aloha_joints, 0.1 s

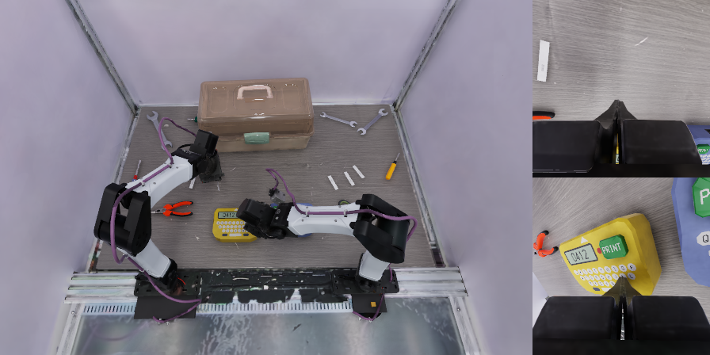R joints 68 97 57 -21 20 91, 170 55 59, 48 31 -82, -34 -80 -49, 0. L joints -22 94 63 -30 -6 -31, 346 167 81, 48 -9 -87, 14 -97 18, 0. Camera -171 -9 972, 50 1 -87, -1 -100 -1
[-0.383, 1.643, 1.096, -0.515, -0.104, -0.544, 0.00, 1.186, 1.688, 0.995, -0.366, 0.345, 1.586, 0.00]

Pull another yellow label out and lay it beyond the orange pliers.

[0.023, 1.507, 0.852, -0.295, 0.372, -0.535, 0.00, 1.174, 1.662, 1.081, -0.520, 0.339, 1.558, 0.00]
